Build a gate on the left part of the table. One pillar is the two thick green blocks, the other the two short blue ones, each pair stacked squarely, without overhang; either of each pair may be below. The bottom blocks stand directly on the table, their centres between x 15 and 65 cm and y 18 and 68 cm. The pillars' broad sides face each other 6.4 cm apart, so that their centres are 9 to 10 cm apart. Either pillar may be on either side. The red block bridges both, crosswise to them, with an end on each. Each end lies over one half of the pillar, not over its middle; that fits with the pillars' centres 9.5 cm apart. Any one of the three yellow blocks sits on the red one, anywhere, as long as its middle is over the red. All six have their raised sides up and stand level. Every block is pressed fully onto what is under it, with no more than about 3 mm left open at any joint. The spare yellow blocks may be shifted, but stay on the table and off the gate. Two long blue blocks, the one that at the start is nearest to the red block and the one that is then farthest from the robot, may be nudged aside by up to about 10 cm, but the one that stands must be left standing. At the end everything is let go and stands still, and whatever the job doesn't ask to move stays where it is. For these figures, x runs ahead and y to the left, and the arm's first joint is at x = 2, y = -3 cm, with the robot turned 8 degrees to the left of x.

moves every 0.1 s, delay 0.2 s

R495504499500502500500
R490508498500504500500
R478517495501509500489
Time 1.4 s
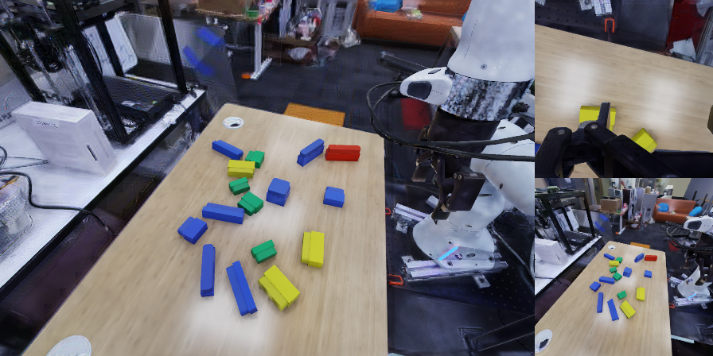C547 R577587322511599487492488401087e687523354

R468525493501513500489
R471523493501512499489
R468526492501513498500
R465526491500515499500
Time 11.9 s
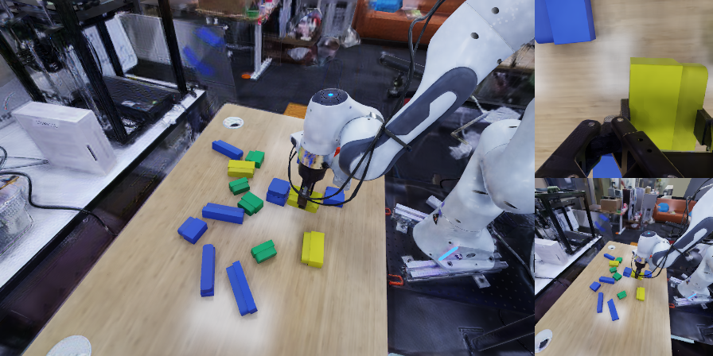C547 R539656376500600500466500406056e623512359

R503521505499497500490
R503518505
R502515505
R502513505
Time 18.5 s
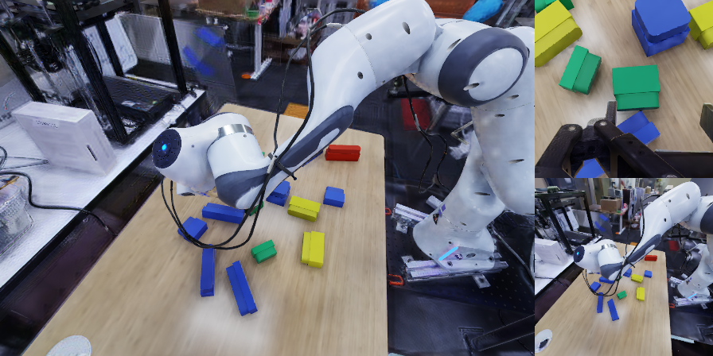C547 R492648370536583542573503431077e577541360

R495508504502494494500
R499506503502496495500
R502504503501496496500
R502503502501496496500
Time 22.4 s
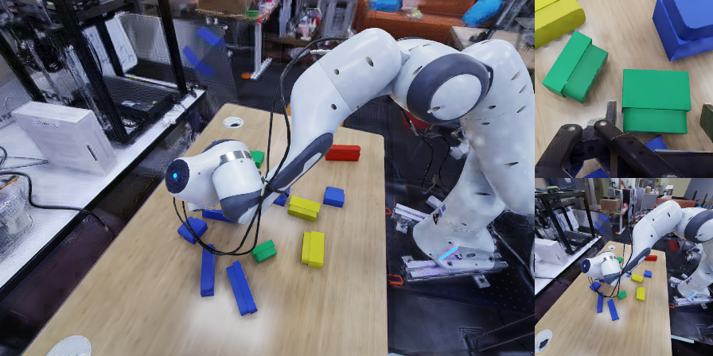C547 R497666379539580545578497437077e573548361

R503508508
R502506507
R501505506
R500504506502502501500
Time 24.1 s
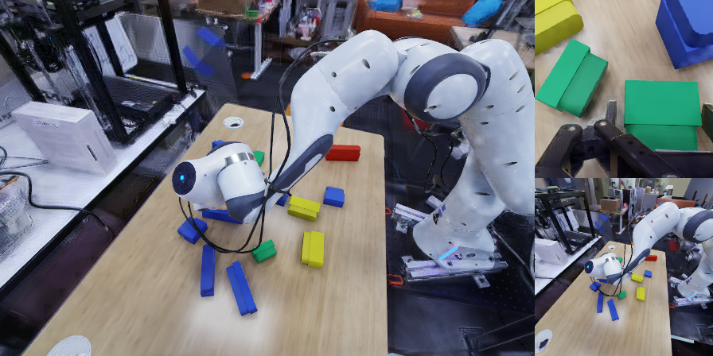C547 R498669382539580546577499436077e573549363

R498500499
R498499500
R498499500
R498499500
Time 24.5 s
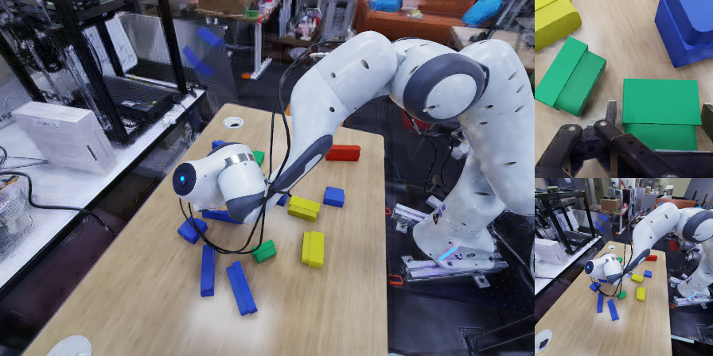C547 R498669382539580546577499436077e572549363

hold
hold
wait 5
R501499500500500500460
R501499500500500500460
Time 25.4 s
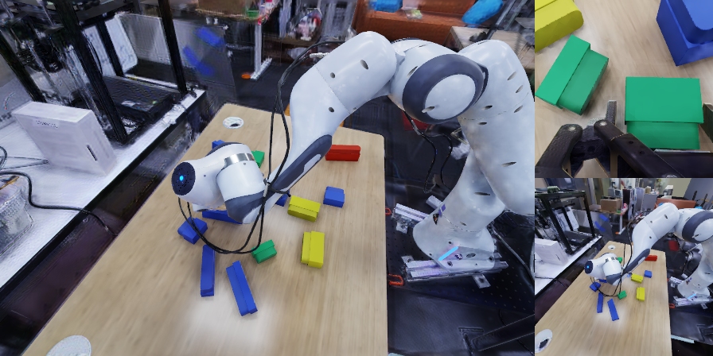C547 R498669382539580546577499436077e572549363

R501499500500500500460
R501499500500500500460
R501500500500500500460
R501500500500500500460
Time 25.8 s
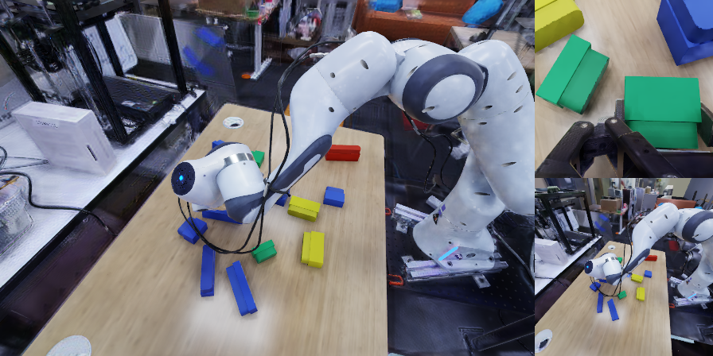C547 R498669382539580546577499436064e572549363

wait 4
R501495500
R501490500
R501477500
R501465500
R502452498501500501490
R503445495501501503490
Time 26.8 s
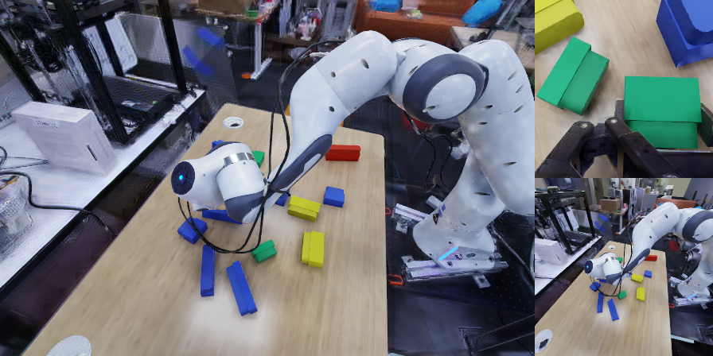C547 R498668382539580546577499436064e573548363

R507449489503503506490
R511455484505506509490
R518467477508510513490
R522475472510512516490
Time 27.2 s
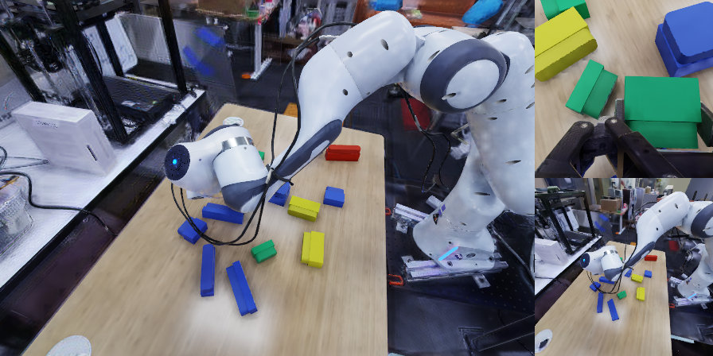C547 R496653381536580548575506434064e577542361

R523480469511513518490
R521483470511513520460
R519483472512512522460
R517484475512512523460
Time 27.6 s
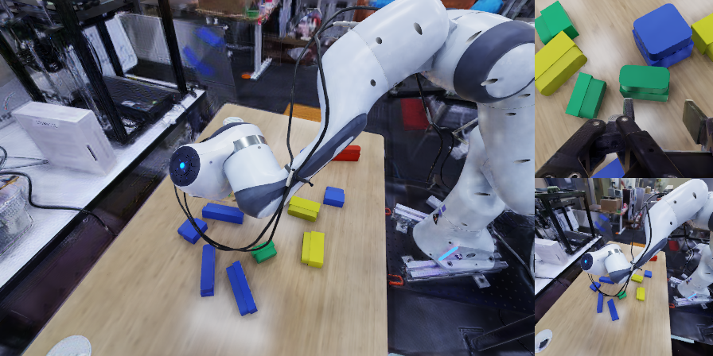C547 R500647372531580552563524426040e583535357

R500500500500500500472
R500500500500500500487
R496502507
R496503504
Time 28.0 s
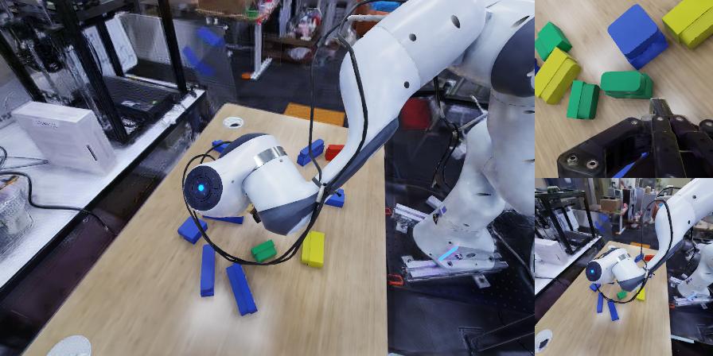C547 R503645366525579556555536425000e587531354

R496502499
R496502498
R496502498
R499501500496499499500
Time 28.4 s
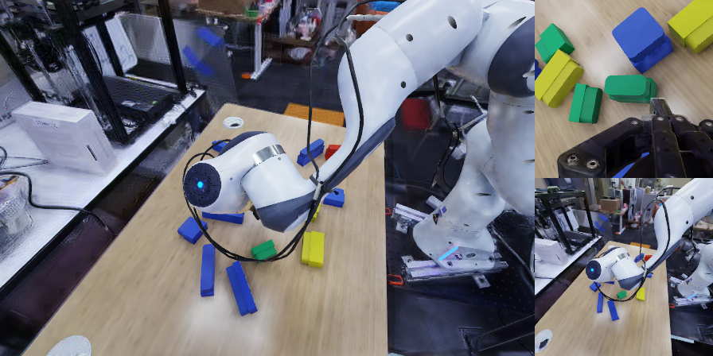C547 R503645368526578556554536424000e587531354

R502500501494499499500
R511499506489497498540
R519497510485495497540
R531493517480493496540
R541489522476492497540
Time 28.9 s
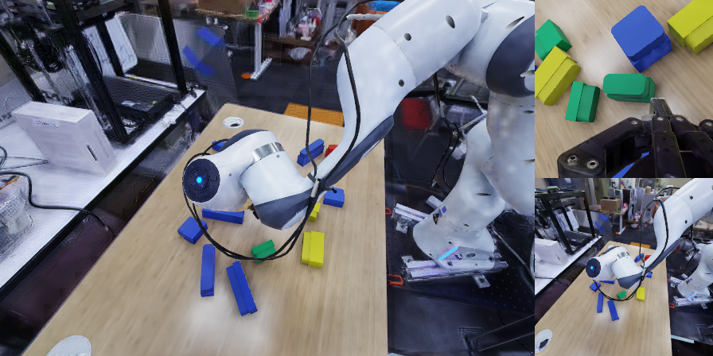C547 R503646369527581552557530423012e589529355

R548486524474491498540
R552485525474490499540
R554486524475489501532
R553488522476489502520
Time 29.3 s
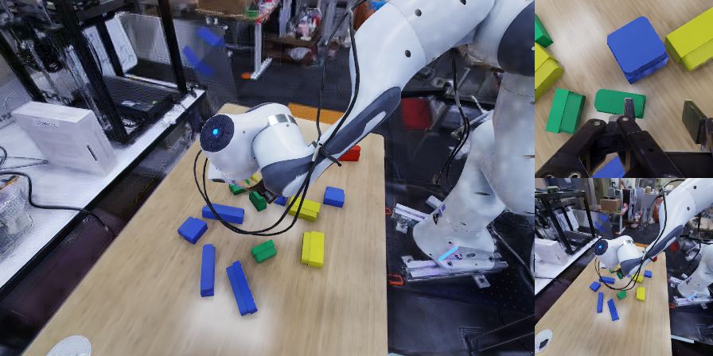C547 R510645376529589536563510423055e595524360

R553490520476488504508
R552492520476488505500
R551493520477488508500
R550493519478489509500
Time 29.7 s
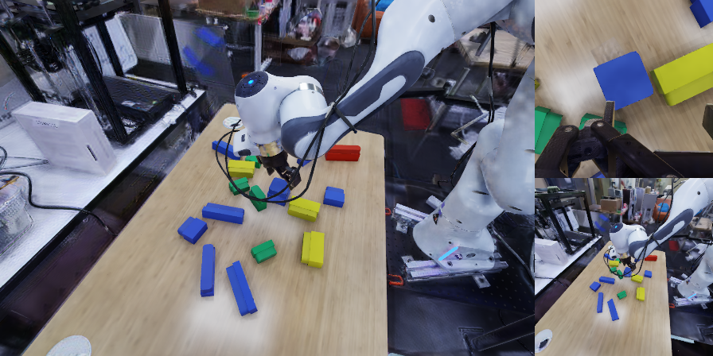C547 R524642385527596512573488432081e609517363

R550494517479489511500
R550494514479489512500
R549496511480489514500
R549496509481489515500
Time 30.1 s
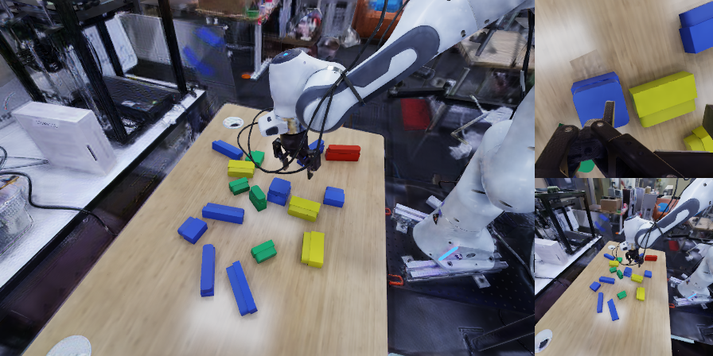C547 R537642391520597490581478446081e619513364

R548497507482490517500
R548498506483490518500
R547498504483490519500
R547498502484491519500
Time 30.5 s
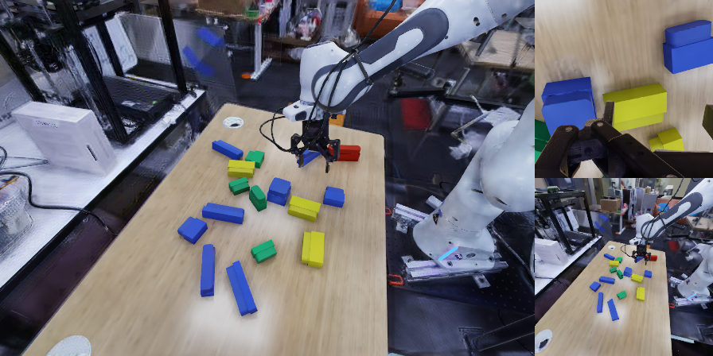C547 R547642395512596473589478459081e626511363

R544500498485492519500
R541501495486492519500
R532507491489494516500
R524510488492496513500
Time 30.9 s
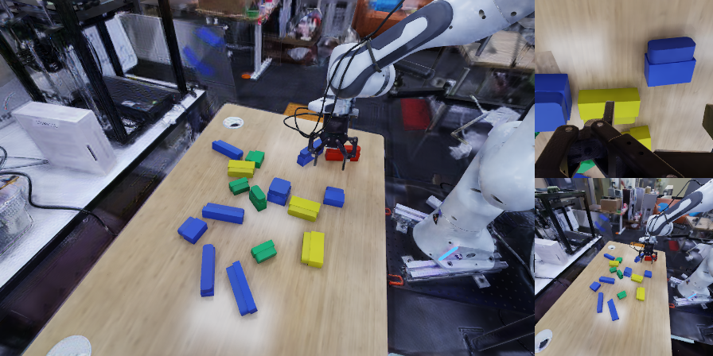C547 R561644399498590456596489473081e632510364

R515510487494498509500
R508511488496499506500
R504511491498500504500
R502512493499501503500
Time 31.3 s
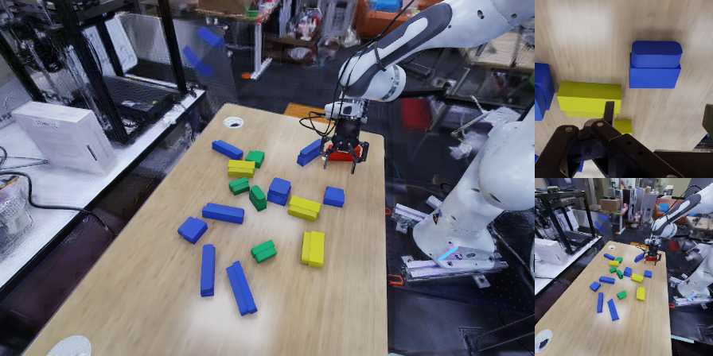C547 R567647397492586449598496478081e633510365

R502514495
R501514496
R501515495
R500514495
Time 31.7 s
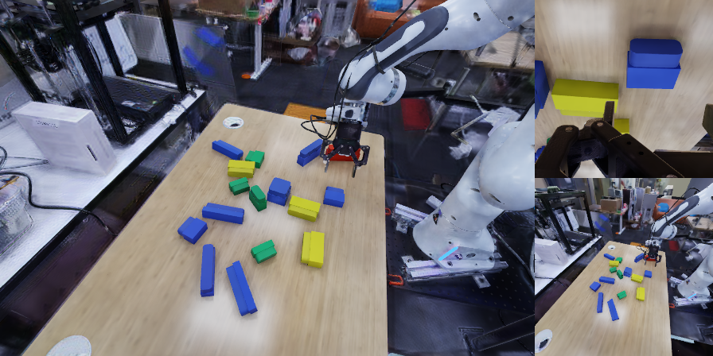C547 R567649396491585448598497479081e632511366

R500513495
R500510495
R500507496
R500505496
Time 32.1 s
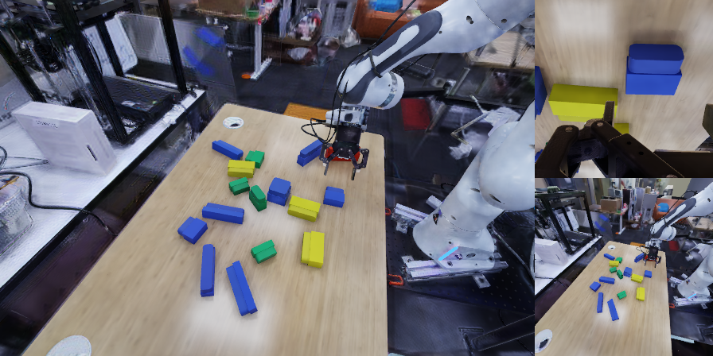C547 R567652396491585448598497479081e631511367

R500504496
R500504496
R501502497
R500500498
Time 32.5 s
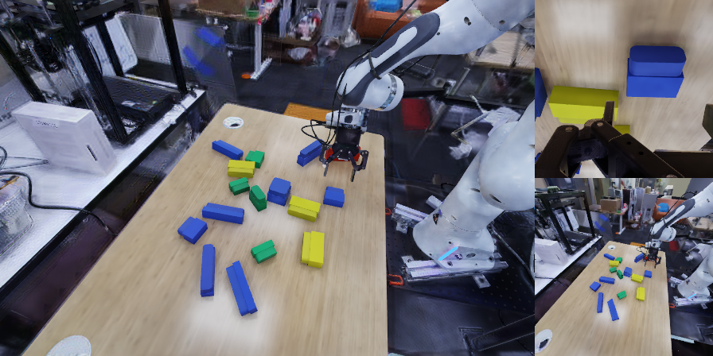C547 R567653395490585448597498478081e630511367

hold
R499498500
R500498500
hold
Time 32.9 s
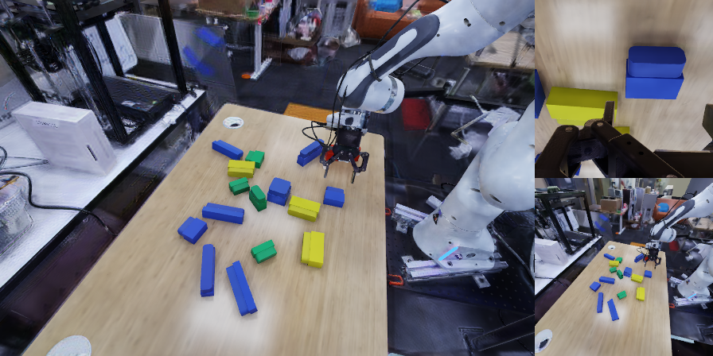C547 R567653395490585449597498478081e630511367

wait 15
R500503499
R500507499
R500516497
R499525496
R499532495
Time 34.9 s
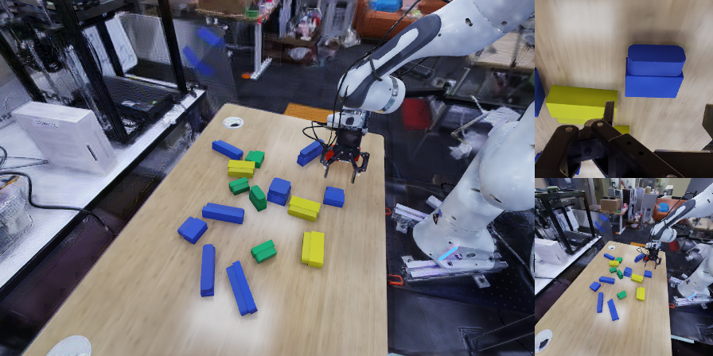C547 R568654394489585449597499477081e630511367

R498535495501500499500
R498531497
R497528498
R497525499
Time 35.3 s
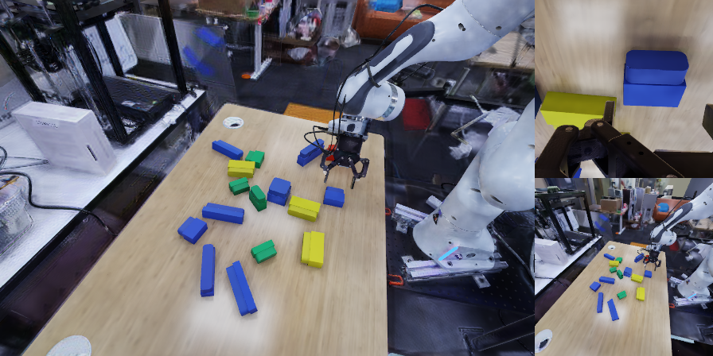C547 R568659392487585449597501476081e628511368

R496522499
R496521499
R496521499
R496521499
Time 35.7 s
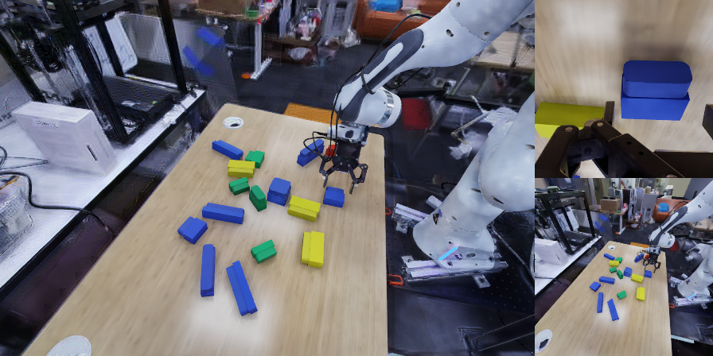C547 R568663391487585450597500476081e624513370

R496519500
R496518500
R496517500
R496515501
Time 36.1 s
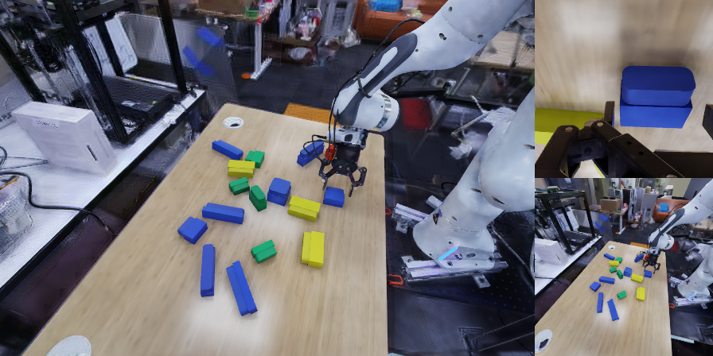C547 R568666391487585450597500476080e622513371

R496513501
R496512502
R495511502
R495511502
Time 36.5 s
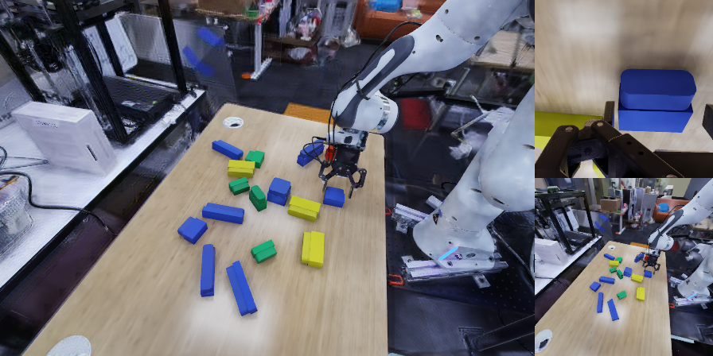C547 R568667390487585450597500476080e621514372

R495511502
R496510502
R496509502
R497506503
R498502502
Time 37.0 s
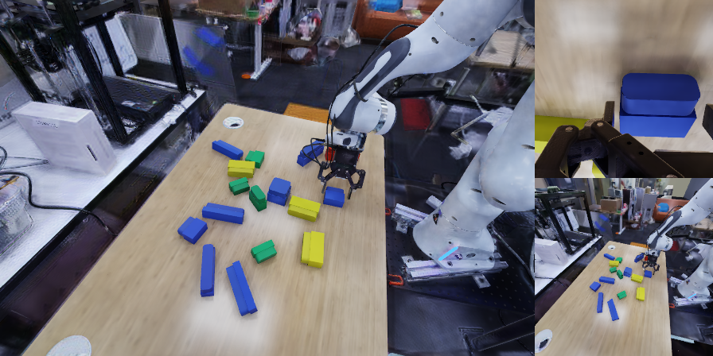C547 R567669390489586450597499477080e619515373

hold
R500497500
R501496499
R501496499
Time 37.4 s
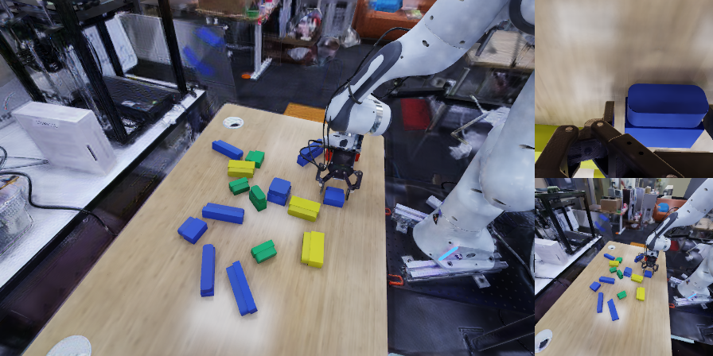C547 R567670391489586450597499477080e617516374

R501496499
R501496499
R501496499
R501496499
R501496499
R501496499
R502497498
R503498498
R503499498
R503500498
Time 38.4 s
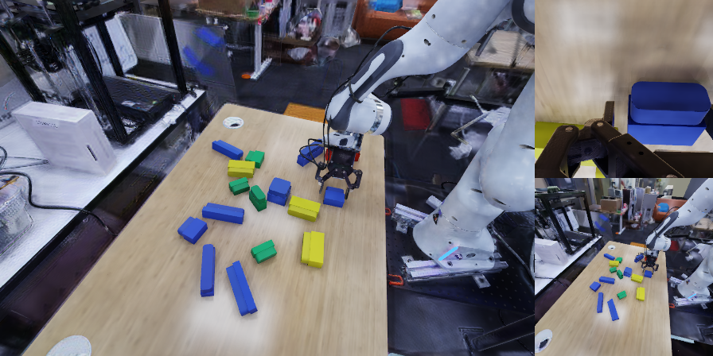C547 R566670391489586450597499477080e617515374

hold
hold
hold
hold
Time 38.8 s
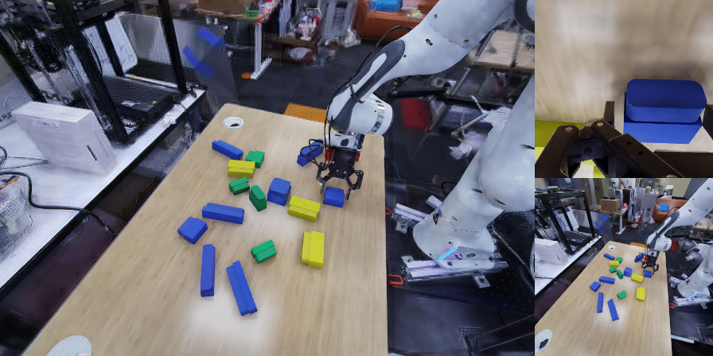C547 R567670391489586450597499477080e618515374

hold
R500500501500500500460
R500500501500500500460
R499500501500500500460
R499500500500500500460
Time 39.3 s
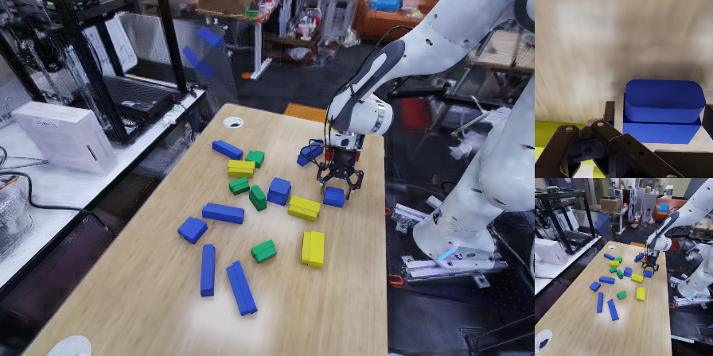C547 R567670391489586450597499477065e618515374

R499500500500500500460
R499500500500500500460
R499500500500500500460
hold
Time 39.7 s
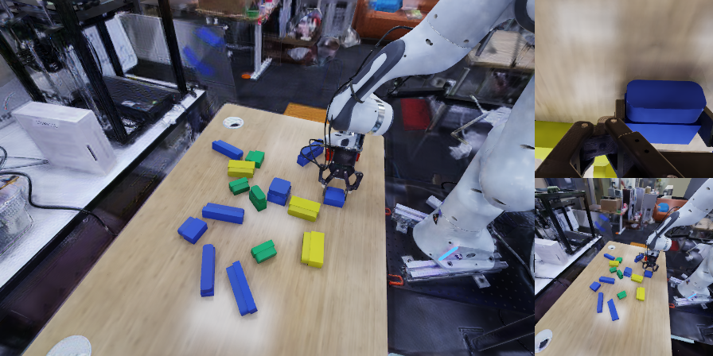C547 R567670391489586450597499477064e618515374

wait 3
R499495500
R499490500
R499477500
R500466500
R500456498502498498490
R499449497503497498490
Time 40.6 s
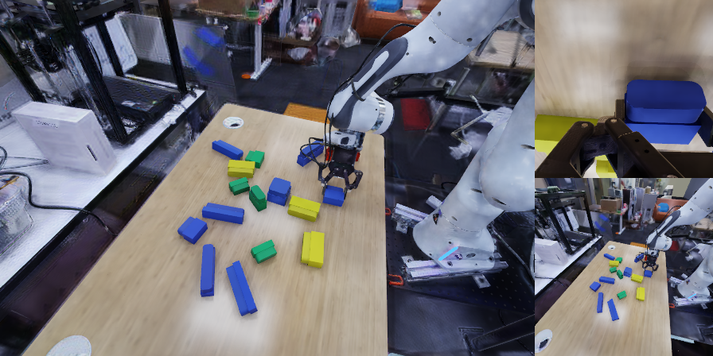C547 R566667391488585449597500476064e620514372

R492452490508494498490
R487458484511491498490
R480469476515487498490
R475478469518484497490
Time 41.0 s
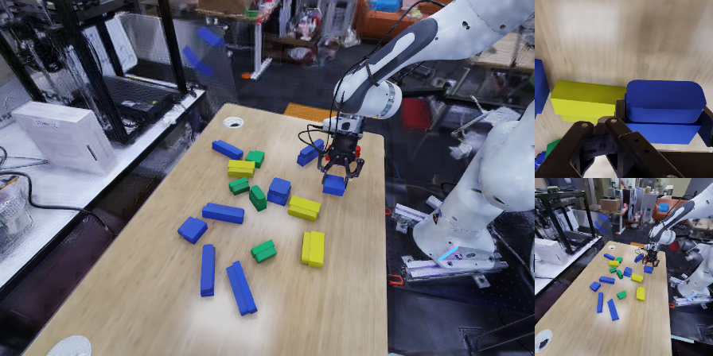C547 R563653391489587451598501479064e630511365

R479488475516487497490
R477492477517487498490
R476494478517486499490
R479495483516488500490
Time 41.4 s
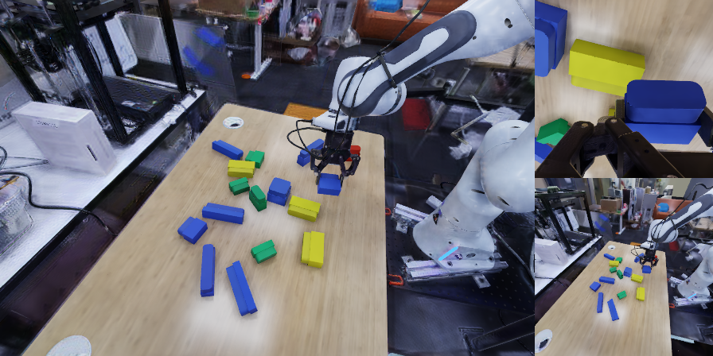C547 R554645381496593464600502495064e638510357

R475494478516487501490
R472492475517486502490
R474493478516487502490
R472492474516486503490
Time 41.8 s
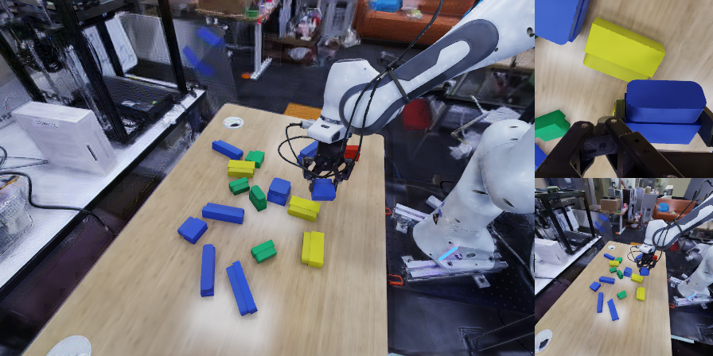C547 R549643375499597475600502506064e639509354

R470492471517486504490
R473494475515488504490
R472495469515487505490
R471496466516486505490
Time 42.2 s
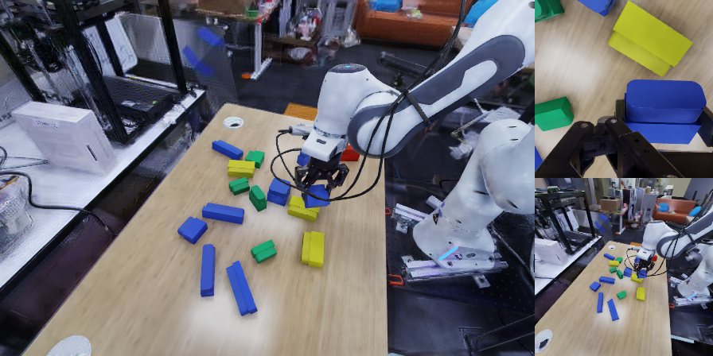C547 R543641367499600490598503520064e639510351

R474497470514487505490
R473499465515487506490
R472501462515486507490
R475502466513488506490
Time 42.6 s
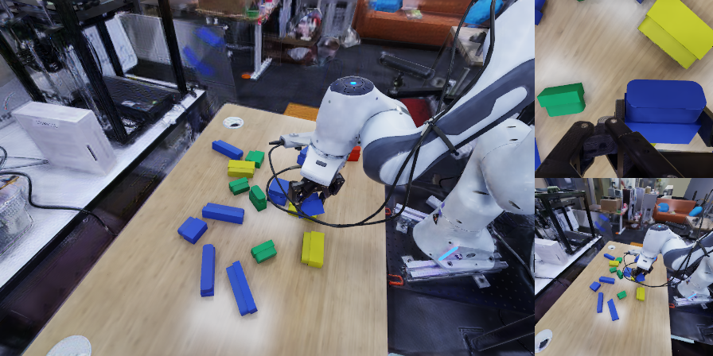C547 R537640357495600506594503534064e639510348

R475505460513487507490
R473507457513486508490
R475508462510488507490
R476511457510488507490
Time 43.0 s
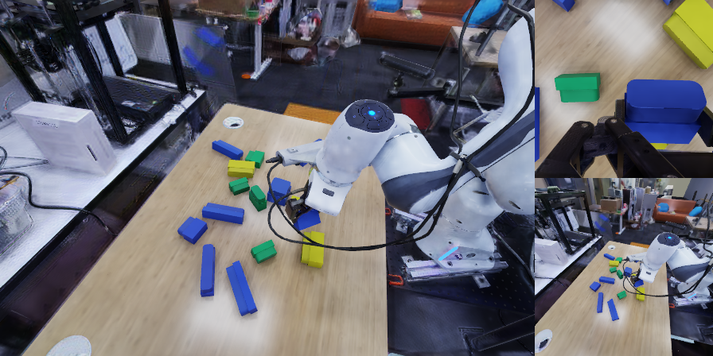C547 R533639348486596522589503546064e639510346

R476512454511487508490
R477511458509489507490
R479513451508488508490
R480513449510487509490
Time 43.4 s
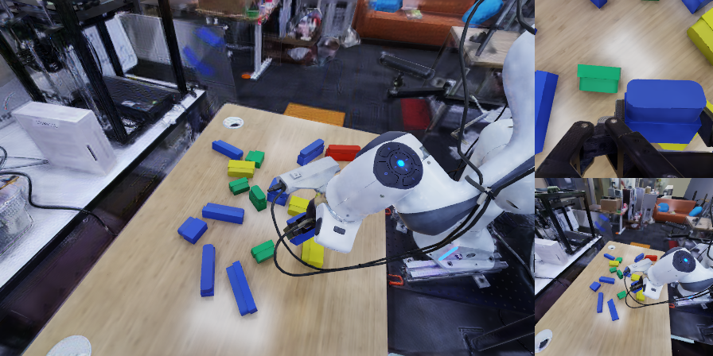C547 R529640338475591534583502556064e635511344

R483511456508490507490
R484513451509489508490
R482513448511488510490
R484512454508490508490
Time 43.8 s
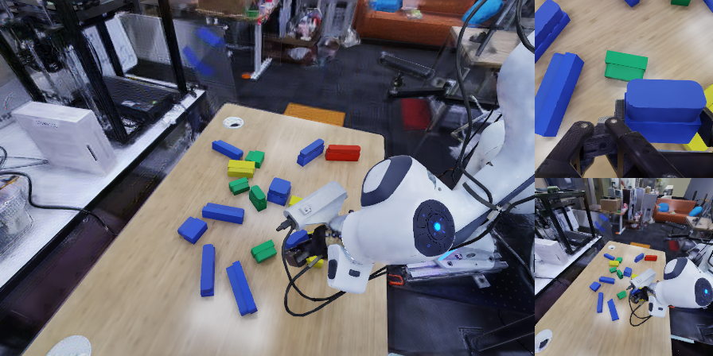C547 R527642328463583542576502564064e629511344

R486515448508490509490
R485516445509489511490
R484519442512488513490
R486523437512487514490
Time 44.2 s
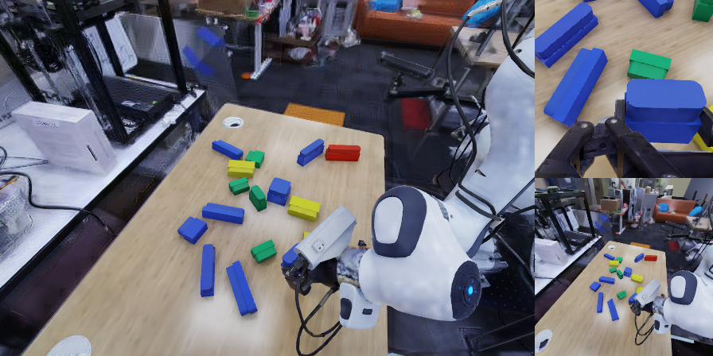C547 R524643319449570549570500572064e618514345

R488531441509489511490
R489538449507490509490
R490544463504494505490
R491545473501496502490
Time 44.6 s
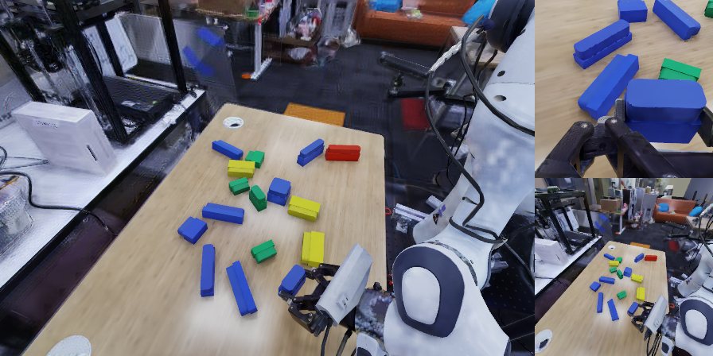C547 R522646306433553552561499579064e604520344

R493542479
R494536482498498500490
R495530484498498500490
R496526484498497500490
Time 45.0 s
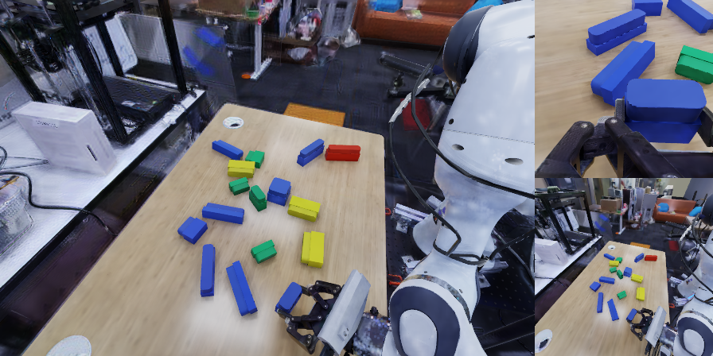C547 R521655304432551553560498580064e593528341

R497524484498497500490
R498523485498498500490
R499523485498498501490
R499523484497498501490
